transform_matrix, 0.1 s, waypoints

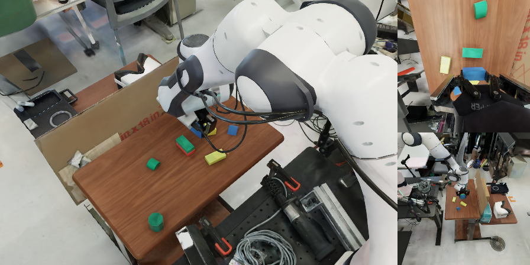R 609 -47 55, -1 1 -100, 100 7 -1, 60. Camera 52 404 972, 47 -38 -79, -63 -77 0
matrix: -0.067 0.998 -0.014 0.609 0.998 0.067 0.005 -0.047 0.006 -0.014 -1.000 0.055; gripper: 0.060

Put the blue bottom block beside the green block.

matrix: -0.060 0.998 -0.008 0.607 0.998 0.060 0.004 -0.043 0.004 -0.008 -1.000 0.051; gripper: 0.020
